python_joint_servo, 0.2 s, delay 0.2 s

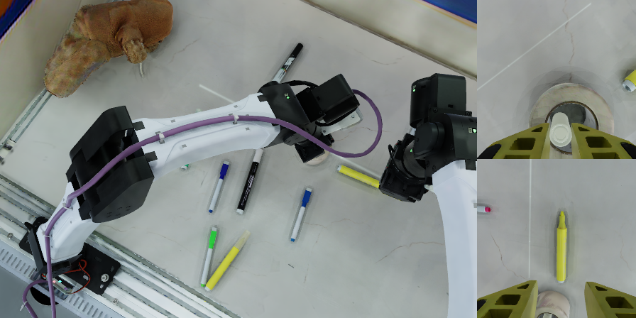R joints 22 122 117 -78 10 108, 418 -174 133, 15 -12 -98, -99 -8 -14, 34. L joints -36 130 108 -42 1 1, 442 -16 58, 34 -26 -90, -60 -80 1, 13. Camera 148 2 758, 24 13 -96, 48 -88 0
right.servo_j([0.380, 2.127, 2.034, -1.367, 0.176, 1.879])
right.gripper.move(0.034)
left.servo_j([-0.626, 2.268, 1.885, -0.726, 0.013, 0.023])
left.gripper.move(0.013)

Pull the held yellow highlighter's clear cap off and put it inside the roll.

right.servo_j([0.380, 2.127, 2.035, -1.366, 0.176, 1.879])
left.servo_j([-0.626, 2.266, 1.877, -0.727, 0.011, 0.017])
left.gripper.move(0.000)
